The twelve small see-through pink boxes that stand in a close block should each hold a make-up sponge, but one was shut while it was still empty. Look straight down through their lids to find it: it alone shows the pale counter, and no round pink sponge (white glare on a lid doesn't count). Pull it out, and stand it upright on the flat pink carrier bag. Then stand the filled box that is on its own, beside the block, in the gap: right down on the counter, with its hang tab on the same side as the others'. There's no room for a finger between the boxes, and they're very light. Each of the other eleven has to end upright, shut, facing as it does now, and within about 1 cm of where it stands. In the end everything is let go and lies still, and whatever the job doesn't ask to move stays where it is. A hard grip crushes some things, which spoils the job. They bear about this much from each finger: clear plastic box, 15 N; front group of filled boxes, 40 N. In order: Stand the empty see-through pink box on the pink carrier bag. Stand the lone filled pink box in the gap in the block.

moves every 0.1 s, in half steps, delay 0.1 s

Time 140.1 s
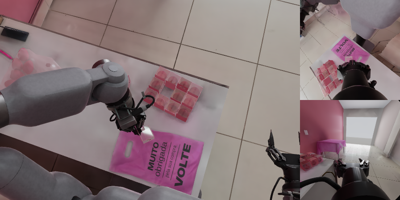C573 R610742299509527596600498491088e566754150 L491746294522594473409510460002e406626279

L493532487498506502500
L498534496
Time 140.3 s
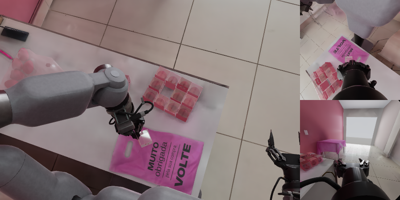C573 R610742299509527596600498491088e566754150 L490749292521594472407510463002e407626281

L497534494
L496530496
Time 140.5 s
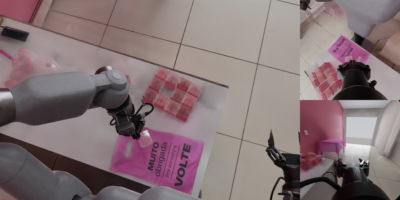C573 R610742299509527596600498491088e566754150 L490753292521594472407510464002e409627283

L498524498
L498520498
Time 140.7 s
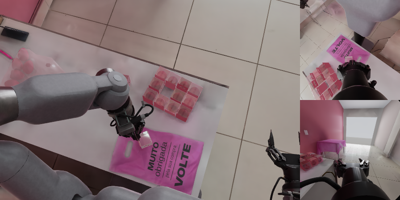C573 R610742299509527596600498491088e566754150 L490755292521594472407510464002e409627285

L496516498
L496514498
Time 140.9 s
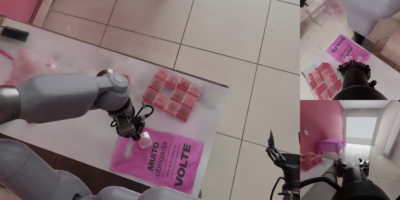C573 R610742299509527596600498491088e566754150 L490757292521594472407510464002e410628286

L498512498
L498512498500502500500
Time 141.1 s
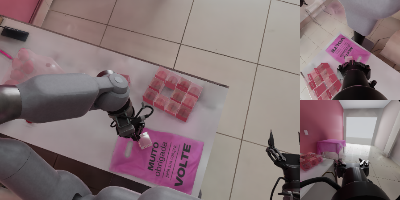C573 R610742299509527596600498491088e566754150 L490758292521594472407510464002e410628287

L498512498
L498510498
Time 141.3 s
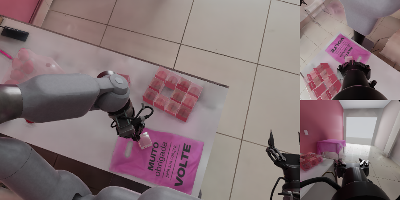C573 R610742299509527596600498491088e566754150 L490759292521594472407510465002e411629288

L498506498
hold
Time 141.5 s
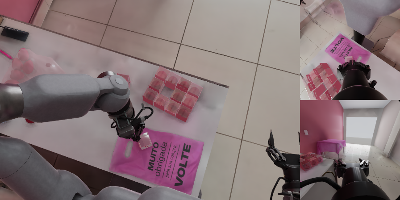C573 R610742299509527596600498491088e566754150 L490760292521594472407510465002e411629288

hold
hold
L498500500500500502518
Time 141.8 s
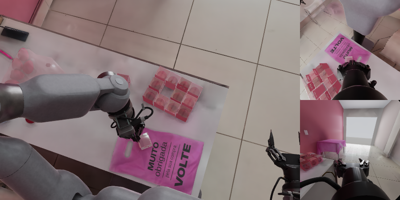C573 R610742299509527596600498491088e566754150 L489760291521594472407510465002e411629288

L498500500500500502518
L500500500500500500514
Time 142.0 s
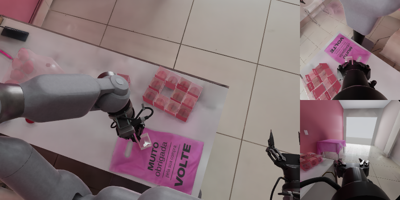C573 R610742299509527596600498491088e566754150 L489760291520594472407510465006e411629288

hold
hold
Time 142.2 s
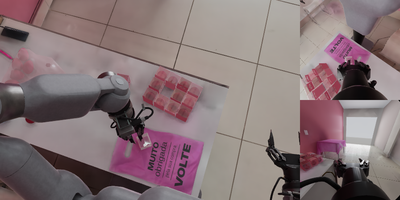C573 R610742299509527596600498491088e566754150 L489760291520594471407509465019e411629288

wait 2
L500478500
L500456500
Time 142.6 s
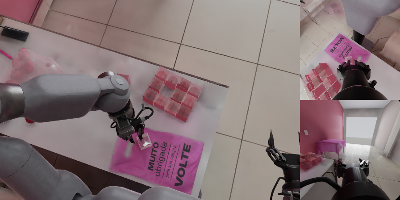C573 R610742299509527596600498491088e566754150 L489760291520594471407509465019e411629288

L495442534508508501500
L484442563514514501500
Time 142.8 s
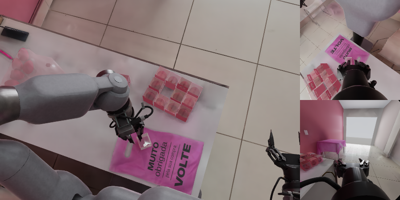C573 R610742299509527596600498491088e566754150 L488755291519594471406509466019e409627285

L483462581518516500500
L481482579518516500500
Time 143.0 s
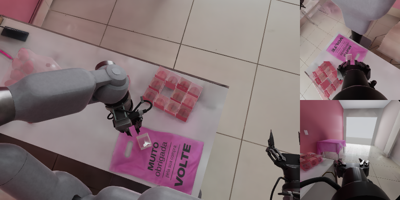C573 R610742299509527596600498491088e566754150 L486750298517595475404510472019e408627282

L479494574516516501500
L486496547510508501500
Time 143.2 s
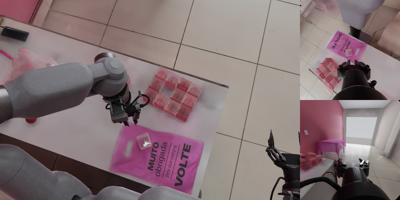C573 R610742299509527596600498491088e566754150 L485749304516596479403511477019e407627282

L486500545510510501500
L479500558514516503500
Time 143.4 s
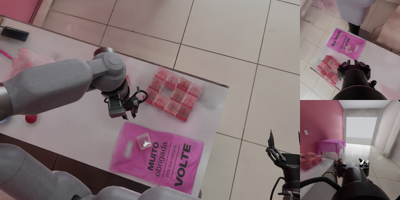C573 R610742299509527596600498491088e566754150 L483748311514598483402511483019e407627282

L480500570516516501500
L480500570516516501500
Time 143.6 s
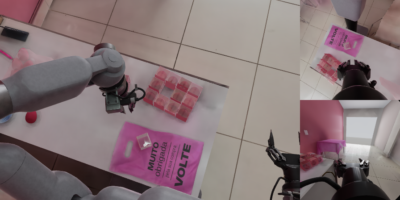C573 R610742299509527596600498491088e566754150 L481748315512598486401511488019e407628283

L480500570516518501500
L482500569516518501500e479528516
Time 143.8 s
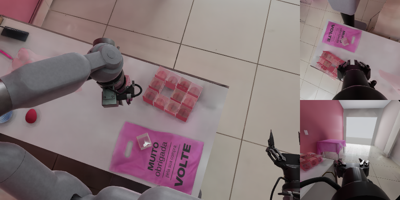C573 R610742299509527596600498491088e566754150 L478749324511599493401510497019e405630284

L482500569516516501500e474532518
L480500569516516501500
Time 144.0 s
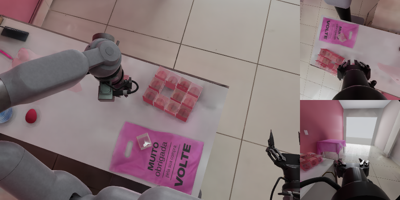C573 R610742299509527596600498491088e566754150 L476749331509600498401509504019e403632286

L482498565514514501500
L490498543508508501500
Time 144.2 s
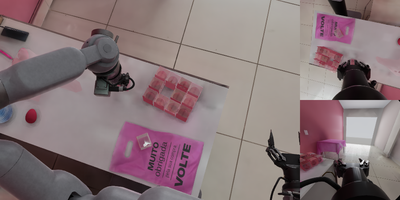C573 R610742299509527596600498491088e566754150 L474749338508600504401508511019e402635287

L491500537504506498500
L489500537504506498500e489520511
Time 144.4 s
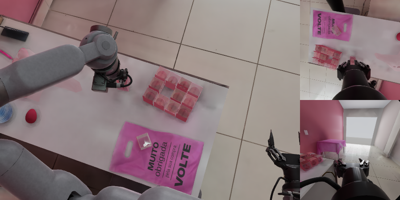C573 R610742299509527596600498491088e566754150 L473749342508599506401508514019e401636288

L489500535504502500500
L494498528504502500500
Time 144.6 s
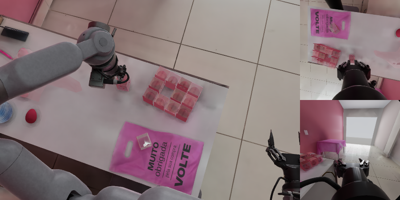C573 R610742299509527596600498491088e566754150 L471749345509599507402508516019e400637289

L494498524
L496500518502502500500
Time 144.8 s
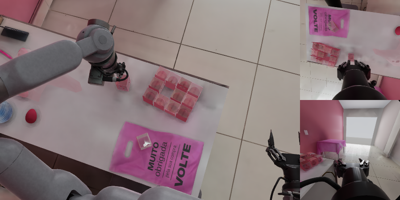C573 R610742299509527596600498491088e566754150 L471749349509599508402507516019e400638290

L497500516
L497500512502502500500e492512505
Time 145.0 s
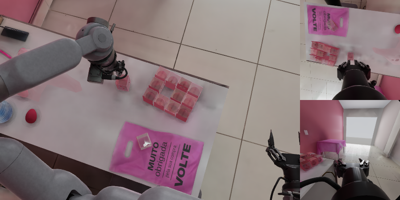C573 R610742299509527596600498491088e566754150 L470749350508599509402507517019e400639290

L497498512e492514505
L499500510502502500500
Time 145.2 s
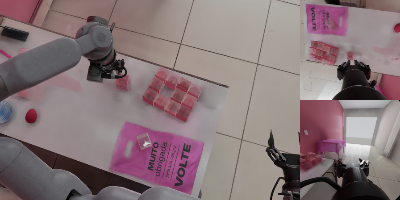C573 R610742299509527596600498491088e566754150 L470749351508599509402507518019e399640290

L497498512
L497500508
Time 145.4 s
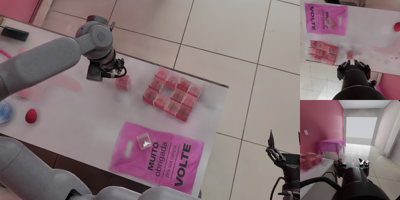C573 R610742299509527596600498491088e566754150 L469749352508599510402506518019e399641291

L499498506
hold
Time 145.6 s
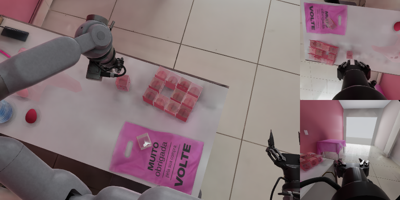C573 R610742299509527596600498491088e566754150 L469749353508599510402506518019e399641291

hold
hold
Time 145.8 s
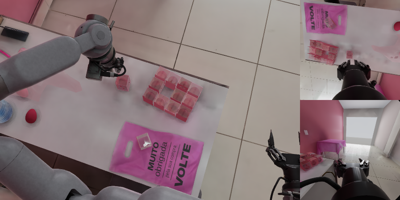C573 R610742299509527596600498491088e566754150 L469749353508599510402506518019e399641291

hold
L500518498500502500500
L499534494
L497540490
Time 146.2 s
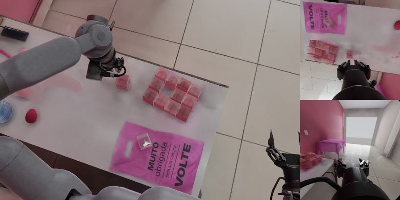C573 R610742299509527596600498491088e566754150 L469749354508599511402506519019e399641292

L497534490
L497524492
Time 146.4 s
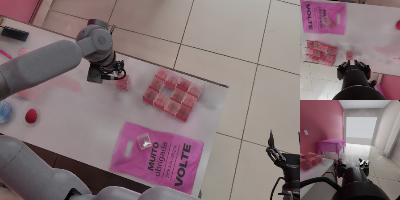C573 R610742299509527596600498491088e566754150 L469754353508599510402506519019e398643293

L499520494
L498518498
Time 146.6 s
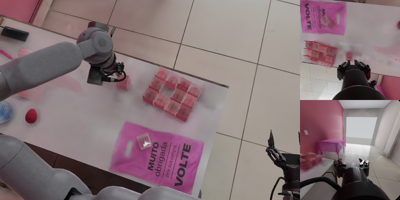C573 R610742299509527596600498491088e566754150 L469756352508599510402506519019e398644293

L498516498
L498514498
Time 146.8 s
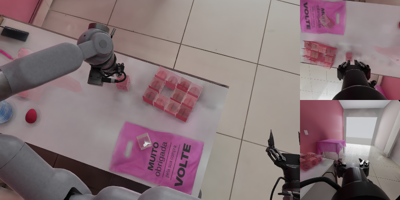C573 R610742299509527596600498491088e566754150 L469758352508599510402506519019e398645294

L498512498
L500512498
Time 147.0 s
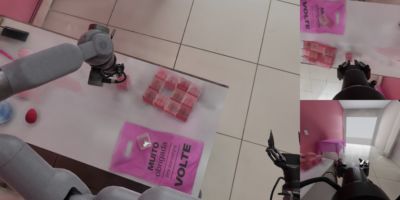C573 R610742299509527596600498491088e566754150 L469759352508599510402506519019e398645294

L500514498
L500508498
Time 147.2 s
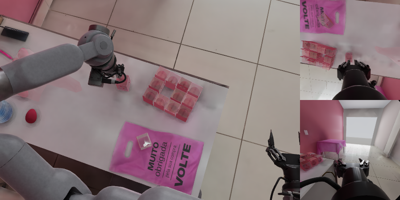C573 R610742299509527596600498491088e566754150 L469760352508599510402506519019e398645295

L500504498e506492499
Le506490497
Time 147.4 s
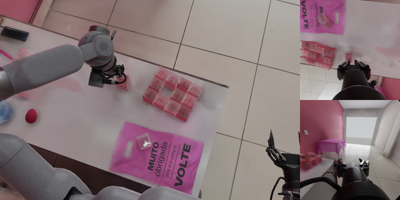C573 R610742299509527596600498491088e566754150 L469761352509599510402506519019e398645295

hold
hold
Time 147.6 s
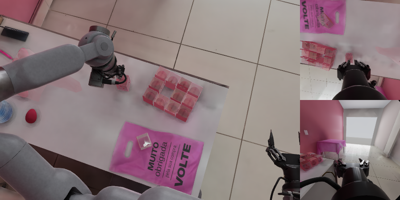C573 R610742299509527596600498491088e566754150 L469761352509599510402507519019e399645295

hold
hold
L498500500500502500486
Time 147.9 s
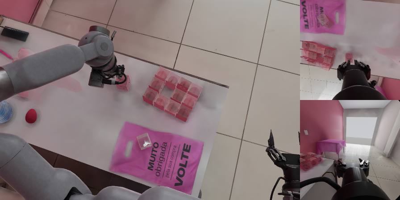C573 R610742299509527596600498491088e566754150 L469761352509599510402506519019e399645295

L500502502500502500486
L500502500500500500491
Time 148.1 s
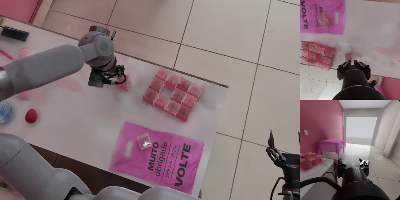C573 R610742299509527596600498491088e566754150 L469761352508599510402506520009e399645295

hold
hold
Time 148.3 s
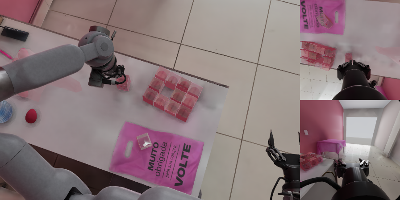C573 R610742299509527596600498491088e566754150 L469761352508599510402506520002e399645295

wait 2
L500474500
L500450500
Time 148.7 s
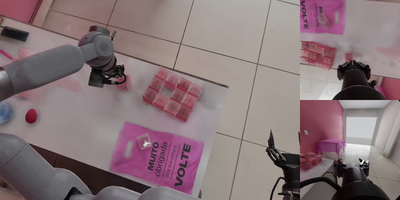C573 R610742299509527596600498491088e566754150 L469761352508599510402506520002e399645295

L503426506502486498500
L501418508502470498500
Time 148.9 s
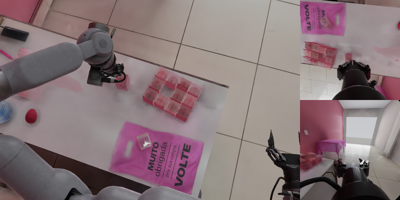C573 R610742299509527596600498491088e566754150 L469755351508599509402506518002e399642292

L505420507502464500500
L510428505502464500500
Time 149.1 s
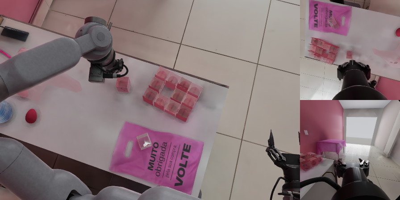C573 R610742299509527596600498491088e566754150 L469747351507599510400507506002e401637289

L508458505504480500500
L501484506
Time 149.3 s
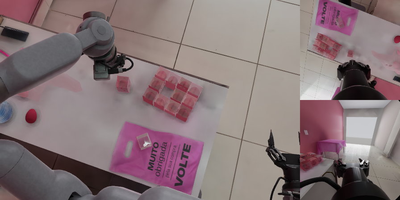C573 R610742299509527596600498491088e566754150 L470742351506599510400507496001e403634287

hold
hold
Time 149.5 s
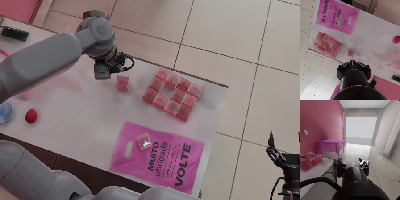C573 R610742299509527596600498491088e566754150 L470740352506599512400507494001e403633286

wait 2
L496528496500512498519
L493556491498524496519
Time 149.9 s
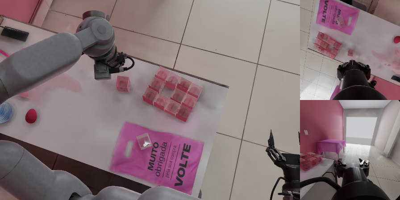C573 R610742299509527596600498491088e566754150 L470741352506599513400507496004e402633286

L493548483496516498513
L497542488496512498500
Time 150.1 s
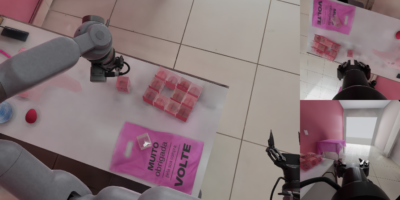C573 R610742299509527596600498491088e566754150 L469746351508599512400508503018e400636288

L500540496498516496500
L499544492498514496500
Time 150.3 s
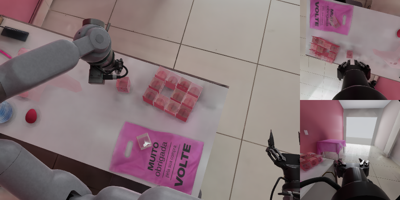C573 R610742299509527596600498491088e566754150 L469748351509599512401508507019e399638288

L501532492498510498500
L503526492498506498500
